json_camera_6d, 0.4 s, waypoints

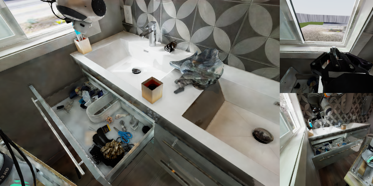R -384 -421 778, -67 -24 70, 69 -56 46, 20. Camera 448, -6 -70 -71
{"arm": {"position": [-0.384, -0.421, 0.778], "rotation": [-0.279, -0.794, -0.540, 0.688, -0.557, 0.465], "gripper": 0.020}}

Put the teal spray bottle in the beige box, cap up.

{"arm": {"position": [-0.387, -0.420, 0.812], "rotation": [-0.154, -0.768, -0.622, 0.729, -0.513, 0.453], "gripper": 0.000}}
